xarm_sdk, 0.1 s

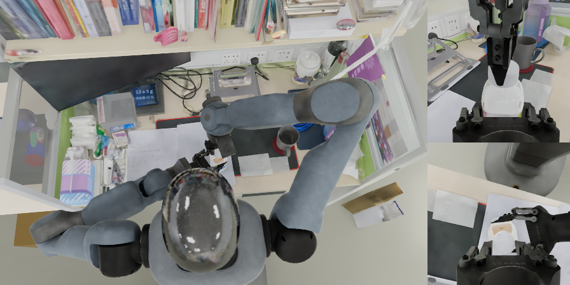R 321 -60 182, 1 0 -100, -27 96 -1, 38. L 327 -70 100, 43 -74 -53, -87 -50 0, 57. Camera -49 -21 1299, 34 -2 -94, -8 -100 -1
right.set_servo_cartesian([321.1, -59.6, 182.0, -179.6, 0.4, -164.5])
right.set_gripper_position(313)
left.set_servo_cartesian([327.3, -69.7, 99.8, -180.0, -58.3, -59.9])
left.set_gripper_position(473)

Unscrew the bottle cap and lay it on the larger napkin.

right.set_servo_cartesian([320.1, -58.7, 186.4, -179.9, 0.0, -151.2])
right.set_gripper_position(4)
left.set_servo_cartesian([327.3, -69.8, 100.0, -180.0, -58.2, -59.9])
left.set_gripper_position(140)
